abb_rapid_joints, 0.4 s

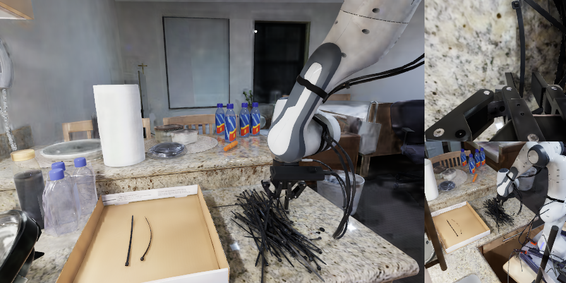R joints -8 13 1 -141 -8 161 29, 508 -64 16, 11 -6 -99, 48 88 0, 24. Camera 9 422 394, 87 -43 -24, -45 -90 -2
MoveAbsJ [-7.5,13.3,0.7,-140.7,-7.6,160.8,29.4], vmax, fine, tool0;
g_MoveTo 23.8;

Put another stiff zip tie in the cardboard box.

g_MoveTo 0.0;
